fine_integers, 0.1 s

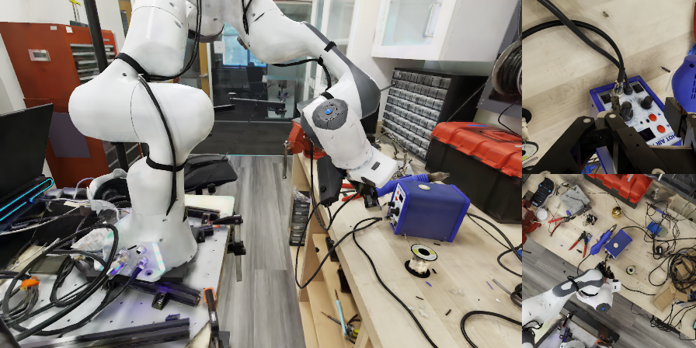R 539 111 102, 56 33 -76, 8 89 45, 49. Camera 209 -479 465, 2 90 -44, 100 -1 3
53932,11141,10229,2822,25061,5626,4938

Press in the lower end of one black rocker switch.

54083,12474,7648,627,24721,2359,4976
